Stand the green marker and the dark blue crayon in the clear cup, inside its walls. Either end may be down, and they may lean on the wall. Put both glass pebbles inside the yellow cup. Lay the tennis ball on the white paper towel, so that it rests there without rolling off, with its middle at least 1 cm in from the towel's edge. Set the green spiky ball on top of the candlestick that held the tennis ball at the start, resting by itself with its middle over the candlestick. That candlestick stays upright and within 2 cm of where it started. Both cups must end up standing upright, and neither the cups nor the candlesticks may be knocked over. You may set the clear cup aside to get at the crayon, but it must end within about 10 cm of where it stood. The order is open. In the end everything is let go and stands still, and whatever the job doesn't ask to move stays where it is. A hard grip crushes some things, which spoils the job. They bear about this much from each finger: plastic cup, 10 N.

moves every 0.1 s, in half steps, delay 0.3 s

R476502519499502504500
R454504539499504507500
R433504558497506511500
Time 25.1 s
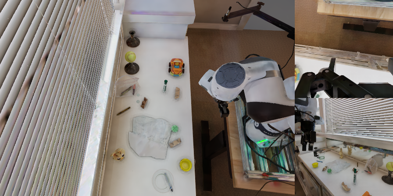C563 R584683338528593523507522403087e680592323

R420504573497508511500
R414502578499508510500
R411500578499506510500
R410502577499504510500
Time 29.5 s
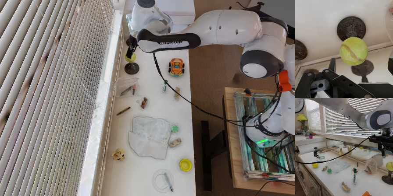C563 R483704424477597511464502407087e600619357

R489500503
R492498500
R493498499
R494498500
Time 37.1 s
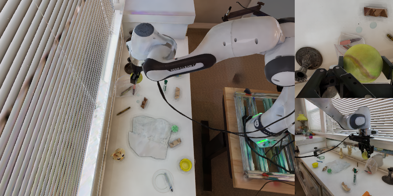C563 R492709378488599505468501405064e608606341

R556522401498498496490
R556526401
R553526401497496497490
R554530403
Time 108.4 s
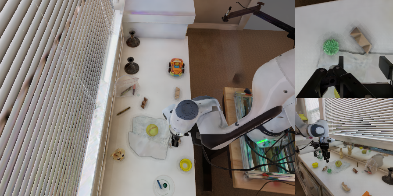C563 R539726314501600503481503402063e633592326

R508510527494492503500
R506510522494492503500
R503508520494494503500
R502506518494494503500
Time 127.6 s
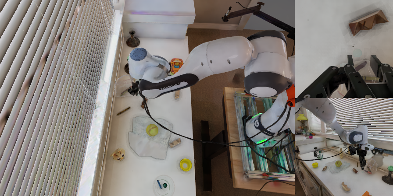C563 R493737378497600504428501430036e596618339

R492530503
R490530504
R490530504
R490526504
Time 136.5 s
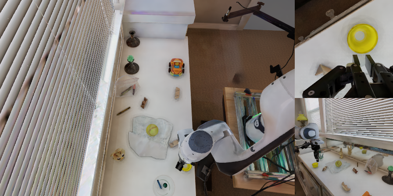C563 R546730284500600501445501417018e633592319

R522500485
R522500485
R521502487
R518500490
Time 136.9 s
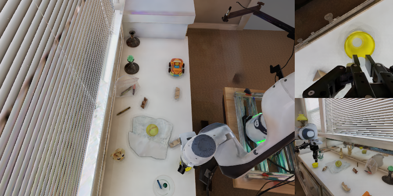C563 R548731281500600501445501416018e633592319

R514500494
R513498495
R513498498
R513498498
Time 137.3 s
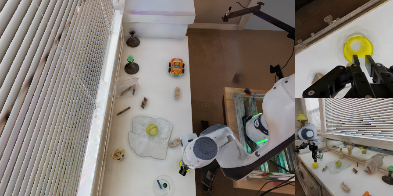C563 R549731280500600501446501416018e633592318

R510498498
R508496500
R506494500
R504494501
R501494501
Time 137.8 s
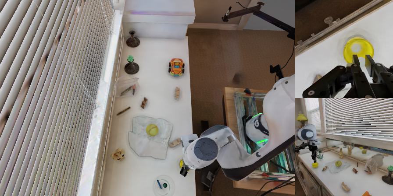C563 R550732280501600501446501416018e633592318

R501496501
hold
hold
hold
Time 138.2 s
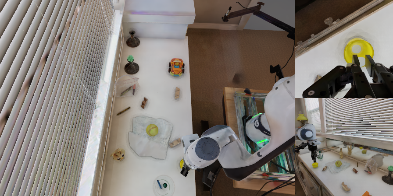C563 R551731280500600500445500416018e634592319

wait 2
R501512499
R503522497
R503528497
R503532497
R500530497
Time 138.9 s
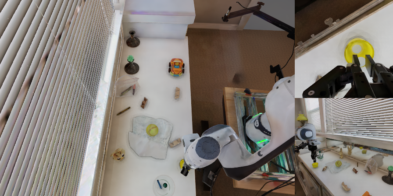C563 R551731280500600500445500416018e634592319

R497528497
R494528497
R493530496
R493528496
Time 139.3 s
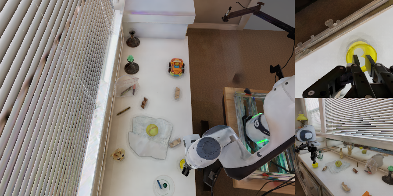C563 R552734280500600500445500416018e633592318

R494524497
R493518499
R493514499501500501514
R493512499501500501506
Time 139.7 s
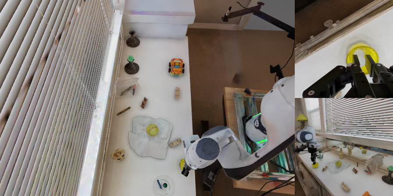C563 R552736280500600499445500416018e631593318

R493510499501500501506
R494510500
R494508500
R494504500
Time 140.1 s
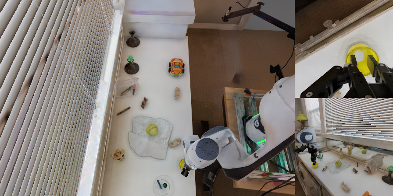C563 R552737280500600499445499416023e631593317

R494500500
R494498500
R494498500
R496498499
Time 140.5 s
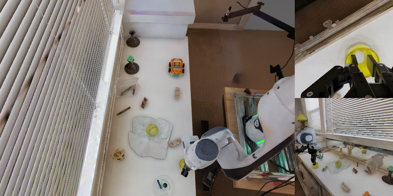C563 R552738280500600500445500416023e630594317

hold
hold
hold
hold
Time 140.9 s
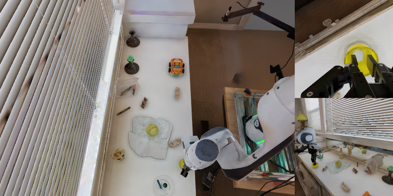C563 R551738279499600500445499416023e629594317

hold
R501454501
R501410501
R503366503501500499540
R507336501500500500540
R514370500497500500540
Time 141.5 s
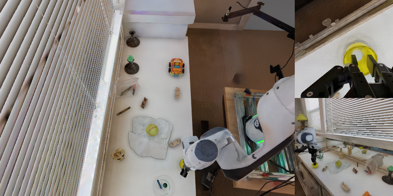C563 R550734279500600501445501416025e633592318

R520416497496498499540
R524464495494498497540
R524492492496498496531
R522502491496498496522
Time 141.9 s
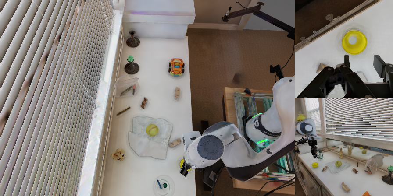C563 R548717281498600502444501417056e641590321

R522502491496498496512
R518502493496496496500
R513498495
R508496500
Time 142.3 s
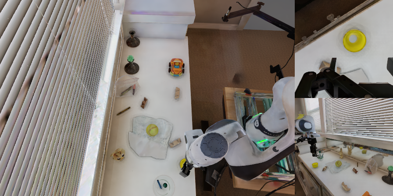C563 R550716280500600501445501417088e644589322

R504494501
R503494503
R501496501
hold
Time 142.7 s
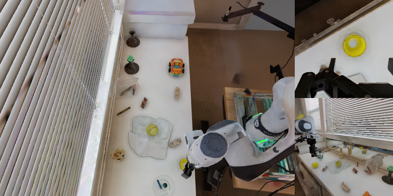C563 R551716279501600500446501416088e644589322

hold
hold
hold
hold
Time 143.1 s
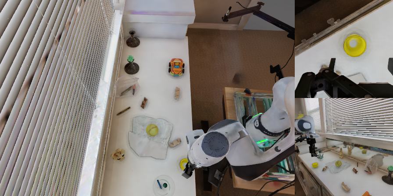C563 R552716279500600500446500416088e645589322

hold
hold
hold
hold
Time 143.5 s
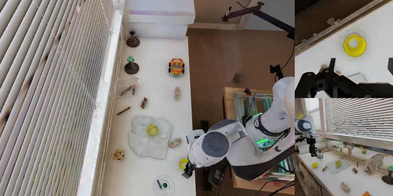C563 R552716279500600500446500416088e645589322

hold
hold
hold
hold
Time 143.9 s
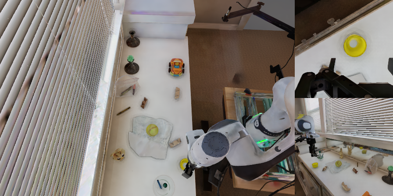C563 R552716279500600500446500416088e645589322

hold
hold
hold
hold
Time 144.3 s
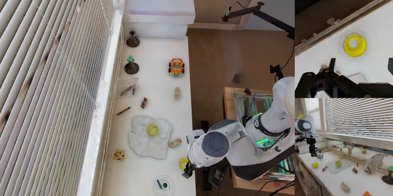C563 R552716279500600500446500416088e645589322

done
